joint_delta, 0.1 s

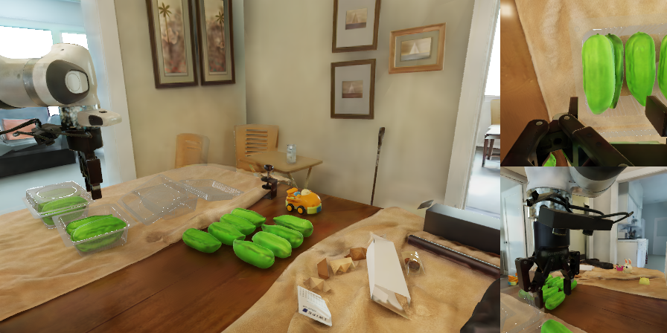R joints 44 8 -1 -126 -1 134 50, 398 373 168, 0 0 -100, 9 100 0, 69. Camera 201 -448 435, 64 72 -27, 75 -66 -2

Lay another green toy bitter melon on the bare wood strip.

R500503500501499504499501
